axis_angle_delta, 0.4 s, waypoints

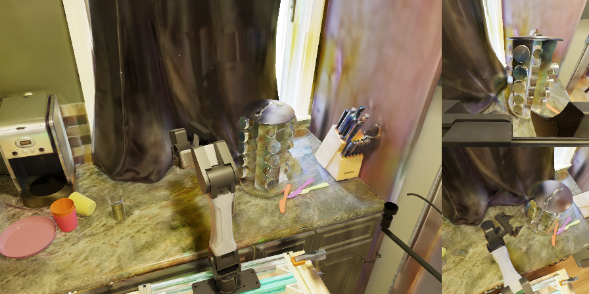R 415 -104 184, 38 -91 -14, -92 -38 -1, 74. Camera -654 214 955, 80 -24 -55, -29 -96 0

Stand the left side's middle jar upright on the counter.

position: 0.4 -3.6 0.1; rotation: -0.50 -0.01 -0.87 10.0; gripper: 7.3
